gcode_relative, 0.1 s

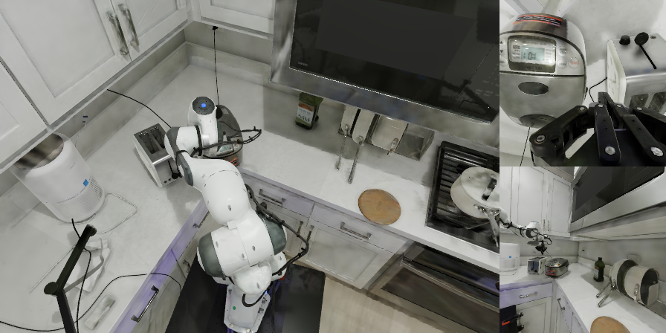R 424 336 278, 34 32 -89, -65 76 2, 0. Camera -358 -96 1194, 60 16 -78, 25 -97 0

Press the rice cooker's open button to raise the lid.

G91 G1 X7.5 Y-3.7 Z0.5 A0.1 B-0.1 C-0.3 S0.0
